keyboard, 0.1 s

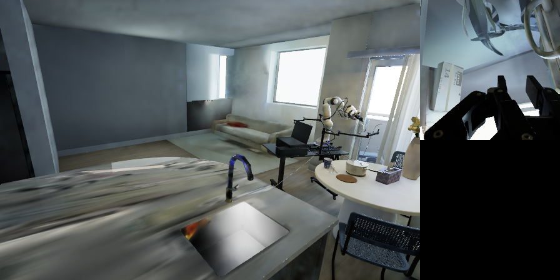R 2389 643 3277, 74 67 7, -2 -8 100, 31. Camera 1034, 0 28 96, 100 0 0

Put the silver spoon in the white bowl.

> d5 f18 s73 i1 e6 j1 x1
